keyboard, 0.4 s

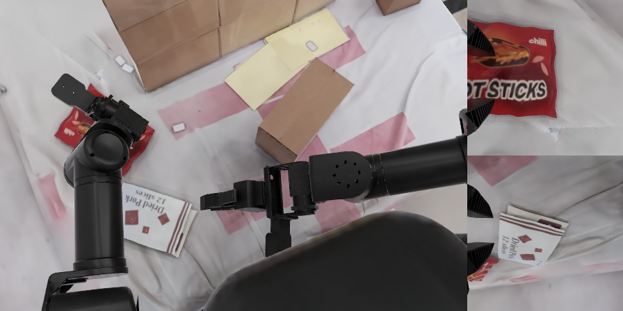R -52 887 107, -77 64 -4, -64 -77 -3, 29. L -301 913 296, -39 89 24, 53 0 85, 52. Camera 976, 0 97 24, 100 0 0

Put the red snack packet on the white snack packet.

L> a1 r5 w1 x28
